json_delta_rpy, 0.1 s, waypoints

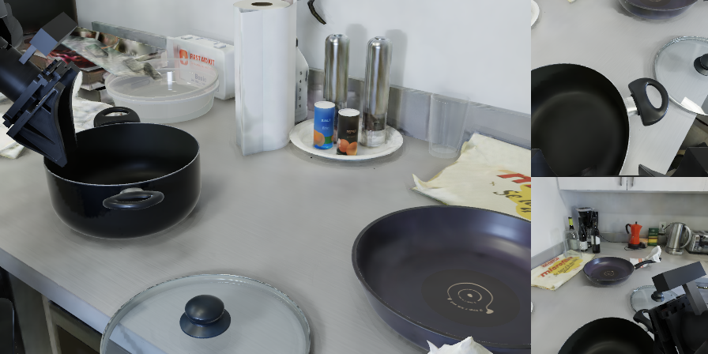R 209 343 151, 67 -24 -70, -36 -93 -2, 46. Camera 195 -514 504, 31 84 -44, 94 -35 0

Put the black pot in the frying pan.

{"arm": {"position": {"x": 8.4, "y": -9.4, "z": -27.0}, "rotation": {"roll": 3.0, "pitch": -1.1, "yaw": -10.1}, "grip": 0.61}}
